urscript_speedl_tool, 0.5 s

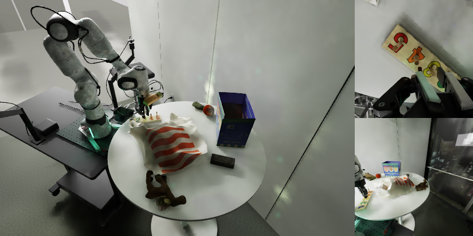R -217 816 1073, -2 100 0, -63 -1 -77, 34. Camera 857, 0 62 79, 100 0 0

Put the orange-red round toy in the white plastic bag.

speedl(in_tool([0.028, -0.083, -0.114, -0.02, 0.24, 0.05]), a=5)
rq_move(155)
